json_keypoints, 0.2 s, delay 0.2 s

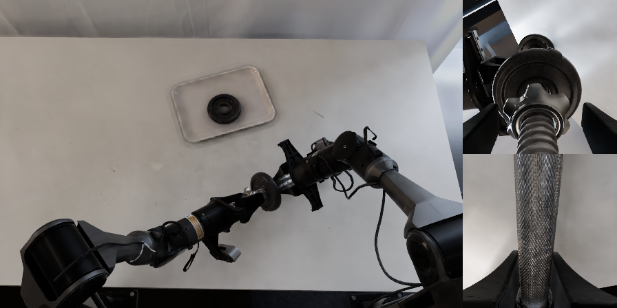R 280 -83 100, -1 53 -85, -85 -45 -27, 25. L 233 -6 128, 53 -78 -34, 25 52 -81, 70. Camera -14 21 930, 41 1 -91, 1 -100 -1
{"right": {"points": [281.4, -146.6, 201.6, 298.9, -72.9, 105.9, 261.0, -93.0, 93.9]}, "left": {"points": [169.6, 87.3, 168.6, 244.0, 17.0, 91.6, 221.4, -29.7, 164.5]}}

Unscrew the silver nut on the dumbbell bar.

{"right": {"points": [281.4, -146.7, 201.6, 288.6, -78.5, 102.6, 271.6, -87.5, 97.2]}, "left": {"points": [169.4, 87.1, 168.7, 243.0, 15.4, 93.7, 221.9, -28.6, 162.8]}}
